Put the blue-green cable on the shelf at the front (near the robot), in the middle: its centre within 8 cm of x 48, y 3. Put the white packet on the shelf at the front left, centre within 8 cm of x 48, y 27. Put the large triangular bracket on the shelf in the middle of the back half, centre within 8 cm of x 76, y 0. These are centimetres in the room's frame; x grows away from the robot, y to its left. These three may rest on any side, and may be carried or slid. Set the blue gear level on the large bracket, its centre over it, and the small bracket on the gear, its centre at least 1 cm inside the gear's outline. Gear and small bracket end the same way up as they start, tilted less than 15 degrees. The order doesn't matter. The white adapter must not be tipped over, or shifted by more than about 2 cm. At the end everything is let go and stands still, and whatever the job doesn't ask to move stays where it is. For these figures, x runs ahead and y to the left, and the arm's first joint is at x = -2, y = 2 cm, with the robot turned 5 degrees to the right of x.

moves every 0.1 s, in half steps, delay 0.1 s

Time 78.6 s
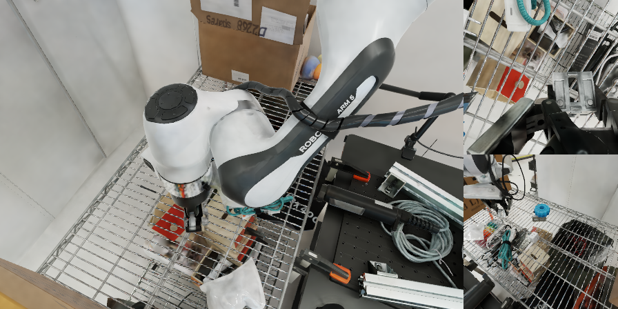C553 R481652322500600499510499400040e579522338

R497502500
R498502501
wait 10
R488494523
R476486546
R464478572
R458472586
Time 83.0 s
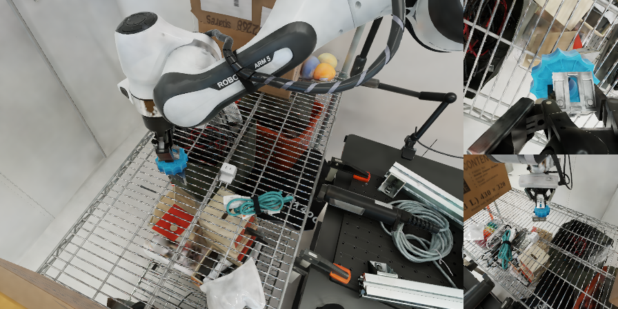C553 R460649366498600499509499400040e572544344

R499512508502500496525
R498508507500500497525
R498504504502500499525
R500500503500500500520
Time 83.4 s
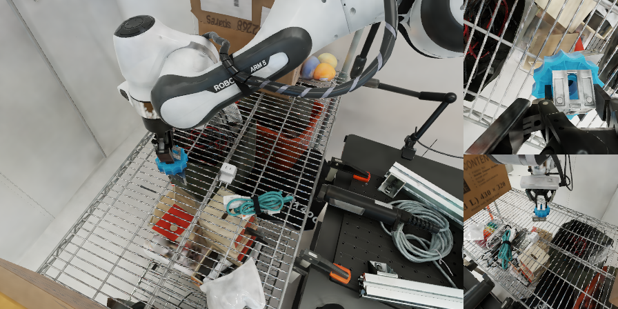C553 R460651366500600499509499400055e571545343

R501498502500500500511
hold
hold
hold
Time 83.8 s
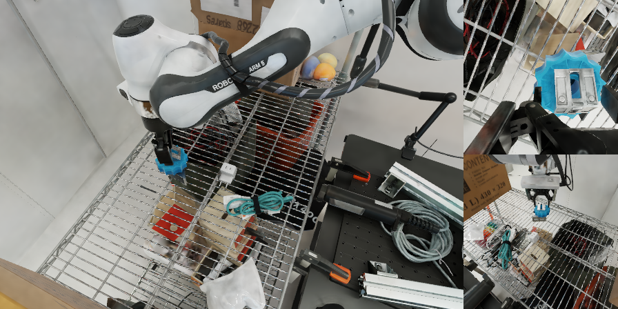C553 R460651367500600499509499400066e571546343

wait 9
R502476499500500500522
R502452499500500500522
R512418495500500500520
R525390495502500499511
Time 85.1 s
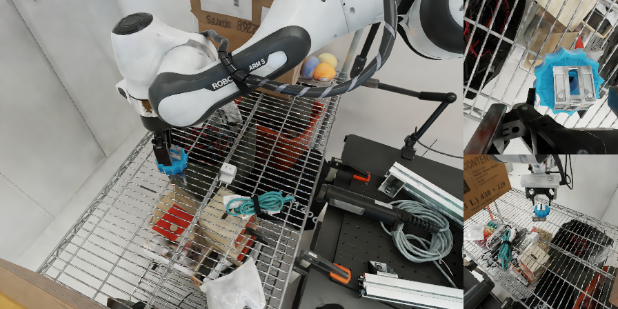C553 R459648366499600499509499400086e572543343

R555388485
R584398473
R580434471
R566464478
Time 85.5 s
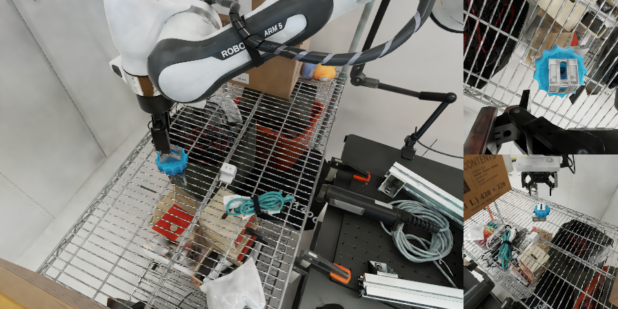C553 R464633365500600500512500401088e577534344

R541486483499506498500
R522498486497506500500
R510500487497506503500
R504498489497508505500
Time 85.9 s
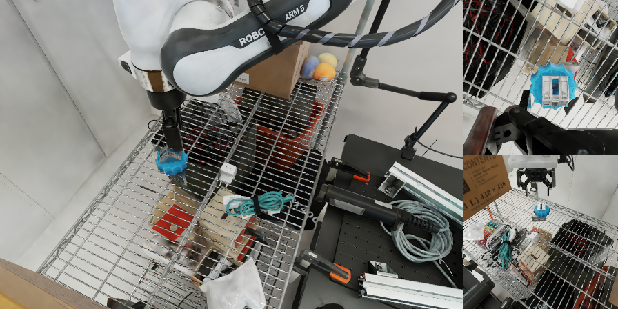C553 R469632363501600500512500401088e581527345

R503494495498506504500
R504492499
R503492500
R500494500
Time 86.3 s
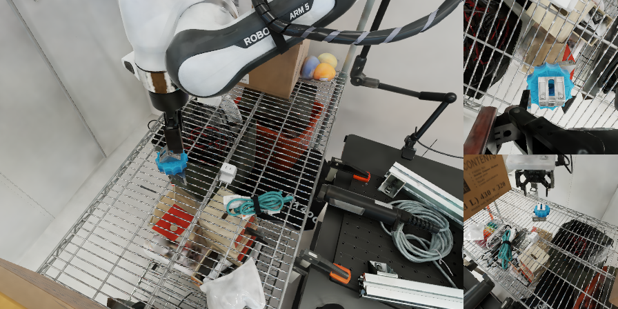C553 R470631363500600499509499400088e582526345

hold
hold
R498504501
R497504503
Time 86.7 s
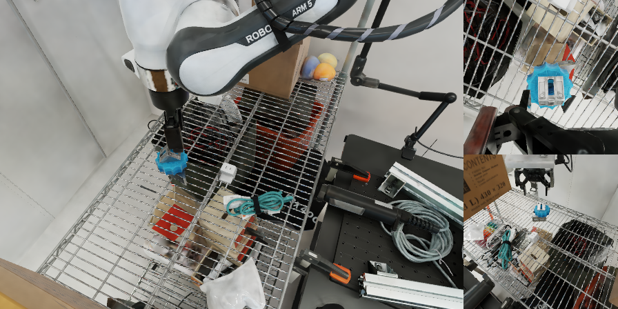C553 R470630363500600499509499400088e582526345

R497504503
R497504503
R497504503
R497502503
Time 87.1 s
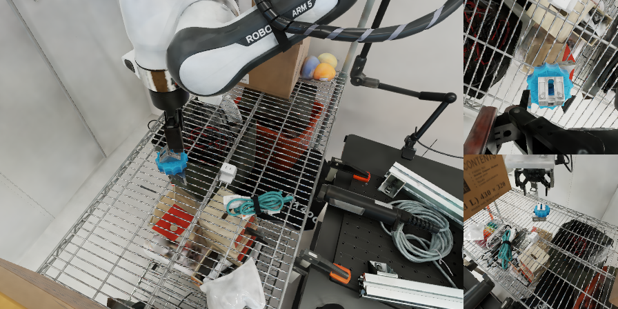C553 R470631363500600499509499400088e582526345

R496502501
R497502500
R497502500
R497502500
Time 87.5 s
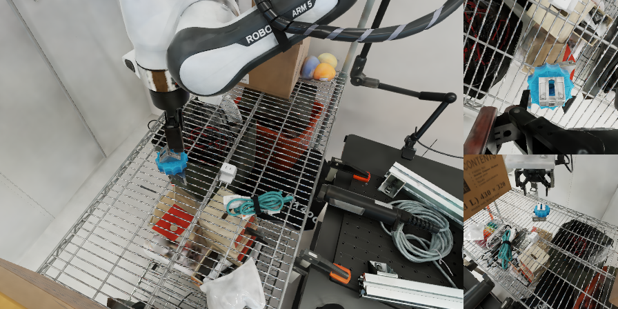C553 R470631363500600499509499400088e582526345

R497502500
R497502500
R497502500
R497502500
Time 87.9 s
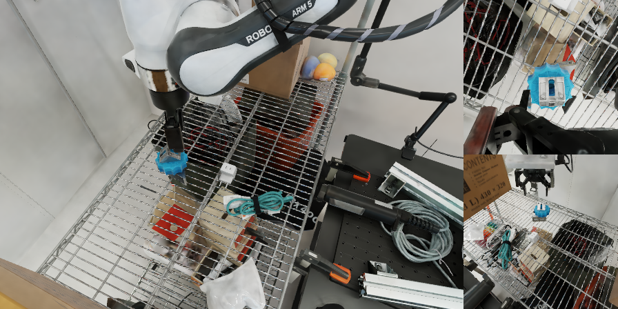C553 R470631363500600499509499400088e582526345

R497502500
done
